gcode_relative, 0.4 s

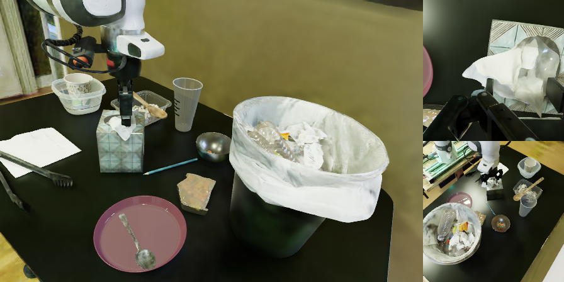R 465 11 153, 0 0 -100, 56 83 0, 64. Camera 125 -480 493, 70 46 -55, 62 -77 15

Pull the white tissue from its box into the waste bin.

G91 G1 X0.1 Y0.4 Z0.9 A0.0 B0.0 C0.0 S64.2
